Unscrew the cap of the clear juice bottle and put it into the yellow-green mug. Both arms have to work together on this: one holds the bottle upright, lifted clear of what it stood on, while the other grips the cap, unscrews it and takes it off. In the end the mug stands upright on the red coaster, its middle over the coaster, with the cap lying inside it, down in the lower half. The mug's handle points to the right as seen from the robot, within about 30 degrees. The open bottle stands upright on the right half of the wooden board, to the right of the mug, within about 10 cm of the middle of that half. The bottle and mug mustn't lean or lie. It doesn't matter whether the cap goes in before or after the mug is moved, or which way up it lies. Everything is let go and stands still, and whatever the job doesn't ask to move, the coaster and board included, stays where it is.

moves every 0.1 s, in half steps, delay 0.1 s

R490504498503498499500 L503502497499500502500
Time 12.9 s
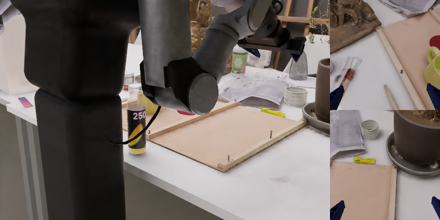C519 R581552511550555566580500440104e510551427 L452557604576557532539499408104e372527525

R481508494506496496500 L506504496498498504500
R456520485511494494500e453498414 L511508490495498507500
R439528480515490491500e434486382 L516510488493498510500
R415542469518484488500 L523514482492496514500
R402546464523484486500 L529516478491496516500
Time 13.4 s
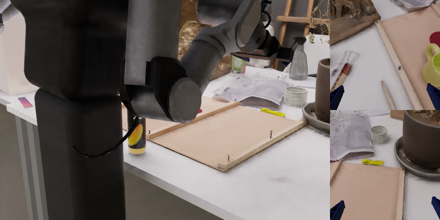C519 R569555508549541577585500447104e500547408 L455559602570564532544497410104e372526529

R398554458519482491500e427414352 L534520471489496519500
R397554461518478495500e488406362 L540524469489494521500
R400552465512470497488 L546526464485494524500
R406552465507468499488 L547528462482492525500
R413548469503462497493 L549528463484492526500
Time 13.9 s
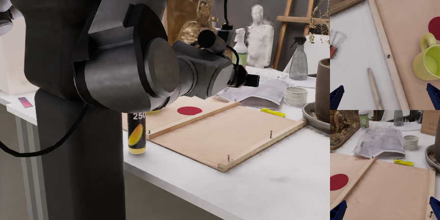C519 R544565500532523592595501467094e497527378 L464566594552581527552494415104e379524541

R413546469500458500500 L549530463484492528500
R417542470498458499500 L549528463484492528500
R416542472500458500500 L548530464484492528500
R416542472499458502500 L548530466484492528500
R417540470498456499500 L548530466482492527500e595484557
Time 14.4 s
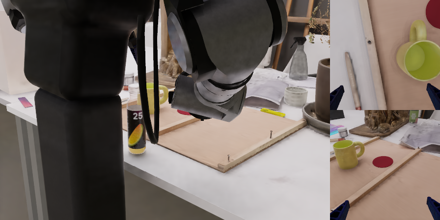C519 R522575493495522598600501505093e526514373 L475575584527595516562496421104e398524558

R417538470500456500500 L545526467485492524500e588476549
R420540469500458500500 L535526474487492525500
R421540470500458500500 L534522473487492520500
R423538471500458500500 L532518477488492517500
R437532475501464498500 L525516483492494514500e550474520
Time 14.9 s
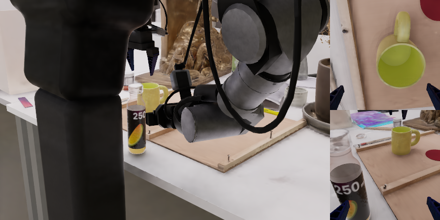C519 R500584485458521588590501543093e541513382 L484581576507600504568498427104e419522566

R447526481501472498500 L519512486493496512500e538466523
R462518488500482500500 L508508497496498509500
R475512491500488500500 L509506495498498505500
R489506495500494500500 L504502495
Le502484510
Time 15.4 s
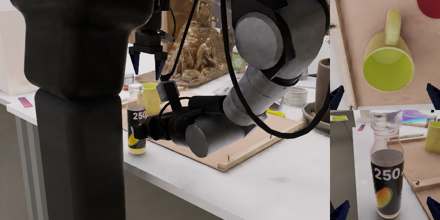C519 R491588482445521581583500556093e545516388 L487583574500600500570500429104e426519568

Le498484510
L500498504
hold
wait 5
R493504512 L500512500
R488508523 L500522500
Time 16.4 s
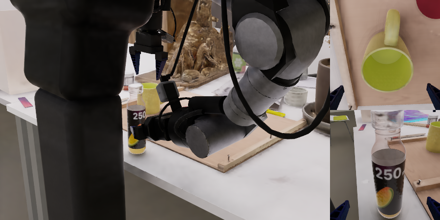C519 R490589483445521581583500556093e545518389 L488584574501600501570500429104e426518569

R475514542 L499542497
R467522555 L502558496e502500501
R467518555500500500476 L500558496497500501489e502498501
R473516547500500500476 L497548503499500502489
R482510531500500500486 L498532499502500501493
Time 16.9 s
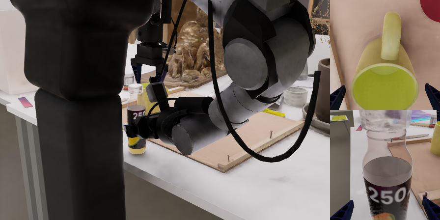C519 R483593495445520581583500556071e542526395 L489595574501600500570500429094e427519568

R488506517 L495522496
R495504507498500499460 L499510497500500500460
R499502502500500500460 L498506499497500501460
R500498500500500500460 L498502499500500500460
R500498500500500500460 L498502499500500500460
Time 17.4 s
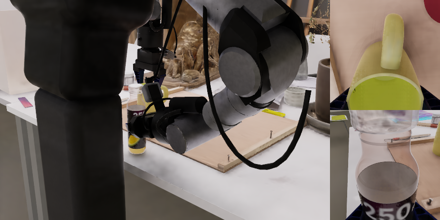C519 R481594497445521581583500556050e541528397 L488598574500600500570500429077e427520568

R500498500500500500460 L499504497500500500460
R500500500500500500460 L498502499500500500460
R500488500 L498494499
R500476500 L498484499
R502454501 L500464500e500472515
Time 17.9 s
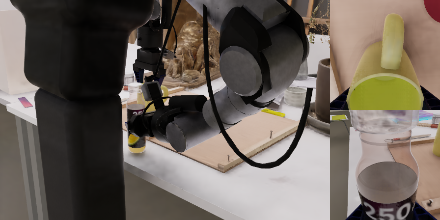C519 R481592497445521581583500556050e542527396 L488597573500600500570500428077e427519568

R502440501 L504448502e500464520
R499446502 L507454505
R499462502 L504468502
R500482500 L503482503
R502494501 L503490503
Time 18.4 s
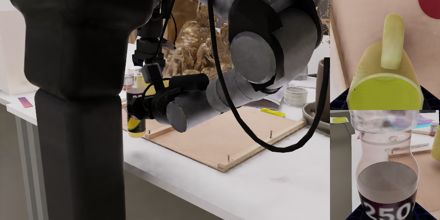C519 R481581497445521581583500556050e545522393 L488589573500600500570500429077e426515571

L501496503
L502496501
L502496501
L502496501
L501496503
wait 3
R508500506 L509500500500508500490
R515500511500504500490 L517500501500516500490
R533502519501508498490 L533504499500532500490
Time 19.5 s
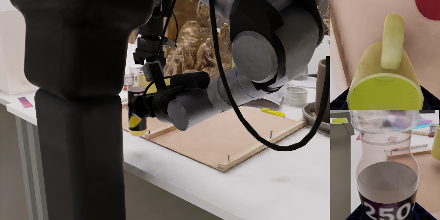C519 R483581498446521581583500555050e545521393 L490588574501600501566500424077e429514571

R547504527500510500490 L546506500500546500490
R566504540500514500490 L561506500500556500490e564484498
R576504546501516498490 L565506502500560500490e570480494
R581504550501518498490 L565504502502562501490
R582504551502518501490 L565506502502562501490
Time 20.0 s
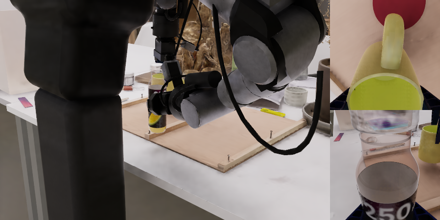C519 R500582508457521588590500544050e546522395 L504589574501600500518500402077e443511569

R583504549502518501490 L565506502500562500490
R583504549501518498490 L564504504500560500490
R581504550501518498490 L560508502500556500490
R582504551500518500490 L560512502502554501490
R583506549500518500490 L542520503502540501490
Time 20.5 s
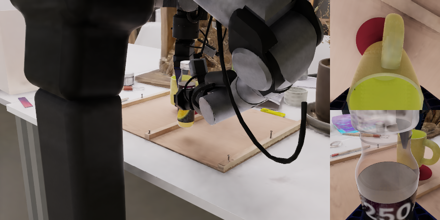C519 R521583521472521594596501529050e547525400 L521591574501600500462500407077e459509562

R581504549501518498490 L529526504500528500490
R567506540500514500490 L511532505501514503490
R557506534500512500490 L504528500
R538506523500508500490 L500518500
R522504514 L499512502
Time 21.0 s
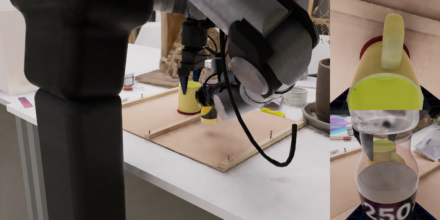C519 R538584530483521596598500517050e548528406 L525597574500600500451500413077e467509556

R510504507 L497508501
R501502503 L497504501
R496502500 L498504499
L497504501
L497504501
L498504499
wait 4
L498502499500500500520
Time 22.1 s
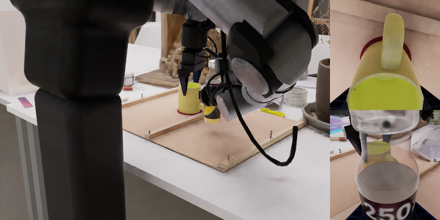C519 R539585531483521596599500517050e548528407 L525597574500600500451500413077e467510556

L498502499500500500520
L498502499500500500517
hold
hold
hold
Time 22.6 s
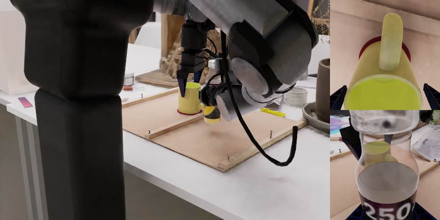C519 R539585531483521596599500517050e548528407 L524598574500600500451500413096e467510556

hold
L500490500
L500480500
L503460497
L506442492
L512424477499502497469
L515416465499502497469
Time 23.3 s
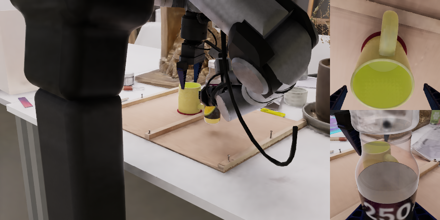C519 R539585531483521596599500517050e548528407 L524587573500600500452500413085e466506559

L523412447499504497481
L524412436
L527412429500506500500
L528414427
L530420421
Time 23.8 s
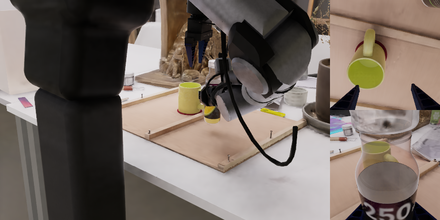C519 R539585531483521596599500517050e548528407 L530565557500600500450500413066e469497559

L529426419501504498500
L530442413501506498500e536448472
L532456407500506500500e539448465
L528474421
L525488423500504500500
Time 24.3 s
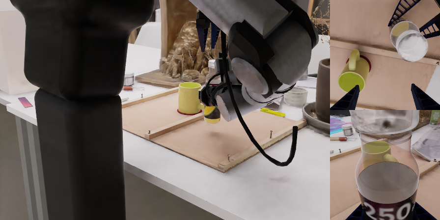C519 R539585531483521596599500517049e548528407 L537552535500600500447500415066e477488552

L516496448
L511496465e512474481
L505498485e505474493
L502496501
hold
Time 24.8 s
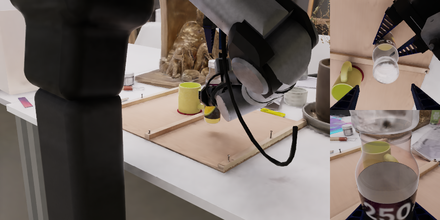C519 R539585531483521596599500517049e548528407 L539552527500600500446500416066e482484546

hold
hold
L501510498500500500493
L498522499500500500493
L496538498500500500489
L495548498500500500493e496510505
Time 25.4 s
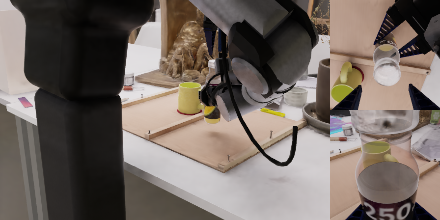C519 R539585531483521596599500517050e548528407 L539555527501600500447500415056e481485546

L495540498e498502504
L497522503
L502508501500502500460
L501504498500502500460
L499502497500500500461
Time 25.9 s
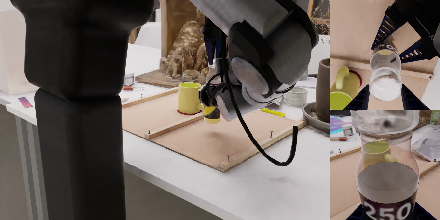C519 R539585531483521596599501517050e548528407 L539561527500600500446500416038e481486547

L500502500500500500463
L500502500500500500463
L500502500500500500463
L500502500500484500490
L500500500500470500490
L500500500500444500490
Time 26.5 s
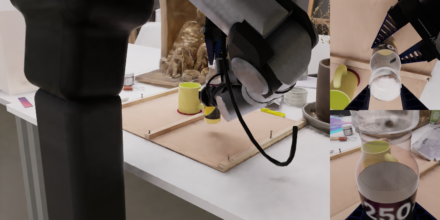C519 R539585531483521596599500517050e548528407 L539561527501600500456500410038e481486547

L500498500500420500490
L500498500500412500490
L500498500500410500490
L500498500500410500490
L499496502498410499490
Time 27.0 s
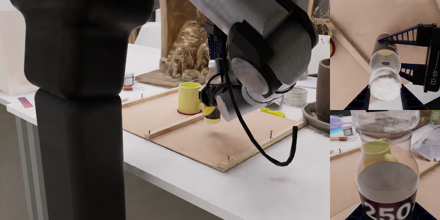C519 R539585531483521596599500517050e548528407 L539561526500600501535501407038e481487547

L499492502498412499490
L501490503500416500490e494486508
L501490503500438500490e495484507
L501490503500460500490
L501494503500480500490
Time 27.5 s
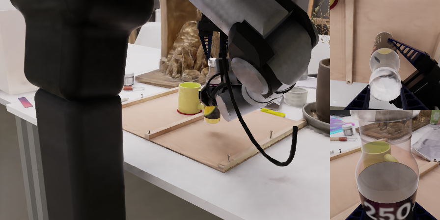C519 R539585531483521596599500517050e548528407 L539559526500600500585500448038e480485549

L501496503
L501496503
L499496502
L499496502
hold
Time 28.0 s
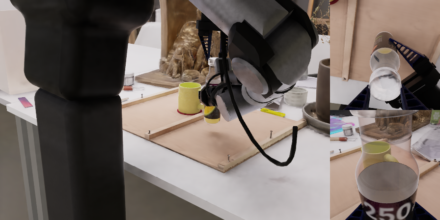C519 R539585531483521596599500517050e548528407 L539559526500600500586500450038e479485549

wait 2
L499492502
L499486502
L495480515
L492476529
R504502502 L484484556
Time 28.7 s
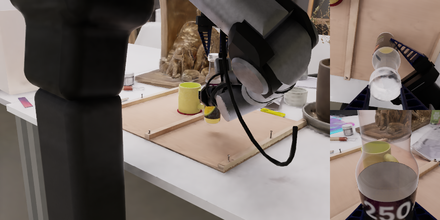C519 R539585531483521596599500517050e548528408 L538555530500600500587500450038e477484552

R508506501 L478494571500498500490
R512512503 L471520586500482500490
R514518504 L469542585499470502490
R516522503 L470564583499458502490
R516524503 L474576580498448499490
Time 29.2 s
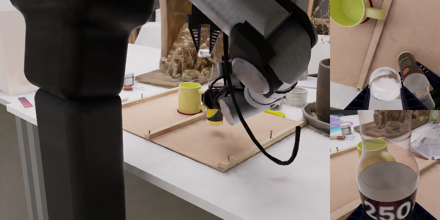C519 R542588532483521596599500517050e549529410 L532560551501600501595500469038e469486560

R510522502 L471584577497446501490
R504520502 L471584577499444502490
R500516500 L474576569499448502490
R500512500 L476570564499454502490
R500506500 L483552545500466500490
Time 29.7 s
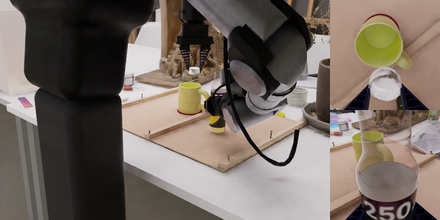C519 R543592532483521596599500517050e548530413 L526579571500600501599500516038e463494564

L489536526498478499490
L496516509498492499490
L498508499
L502504495
L502504495
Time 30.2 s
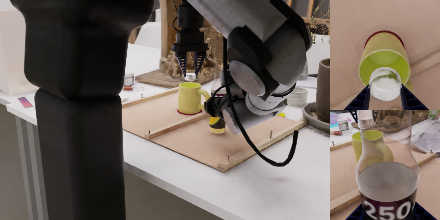C519 R543593532483521596599500517050e548530413 L524583575500600501597500525038e462497565

L501504494
L501502494
L500502496
hold
hold
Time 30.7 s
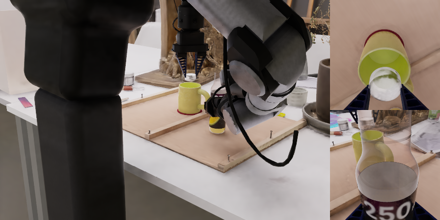C519 R543593532483521596599500517050e548530413 L525583574500600500597500525038e462497564

hold
R500502500500502500537 L500510500
R500502500500502500537 L500518500
R500500500500502500532 L497534501
R502498501500500500512 L498544504
L497542503
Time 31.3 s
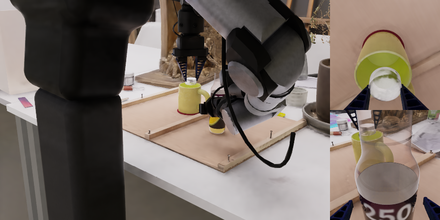C519 R543593532484520597599501517086e548531413 L525589574501600500597499525038e463500563

L497534503
R503502497 L497524503
R501502498 L497516503
L498506504502500501514
L499502502502500501505
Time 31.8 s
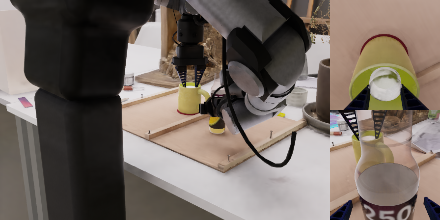C519 R543593532484521596599501517086e548531413 L525594574500600500597500525039e464503561

hold
hold
hold
hold
hold
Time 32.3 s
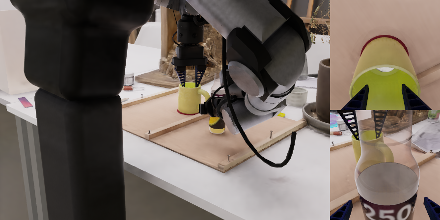C519 R543593532484521596599501516086e548530411 L524595574500600501597500525043e464502562

R502498490 L500488500
R504496480 L500476500
R508492456 L500446504
R509486439 L502426501
R511486430 L504416502
R508484432 L503418499
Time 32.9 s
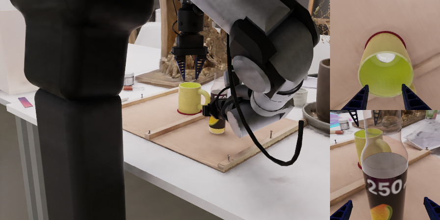C519 R545590520484521596599500516086e548526405 L524582574500600501597500525043e462497564

R505488448 L504436502
R504494467 L504458502
R500494485 L500480500e497502501
R500498496 L499492502e500506500
hold
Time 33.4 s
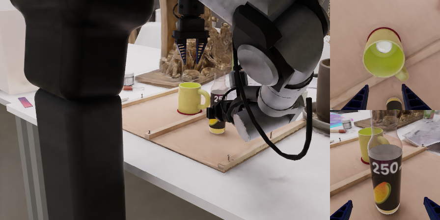C519 R546589512484521596599501516086e548522398 L525572575500600501597499525043e461492566

hold
hold
hold
hold
hold
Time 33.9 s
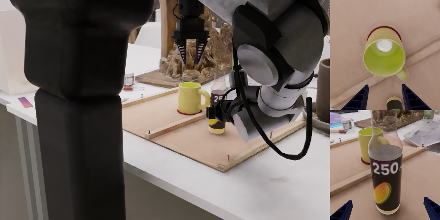C519 R546589512484521596599501516086e548522398 L525572574500600501597500525043e461493566

hold
hold
hold
hold
hold
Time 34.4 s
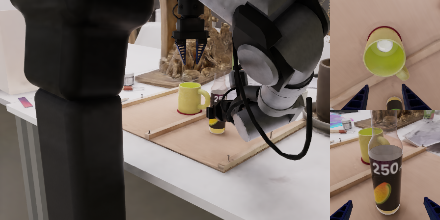C519 R546589512484521596599500516086e548522398 L524572574500600501597500525043e461493566

hold
hold
hold
hold
hold
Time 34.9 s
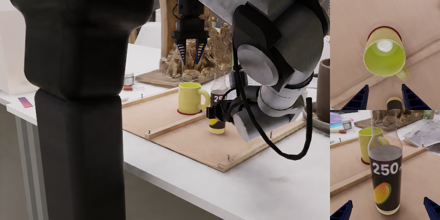C519 R546589512484521596599500516086e548522398 L524572574500600501597500525043e461493566

done
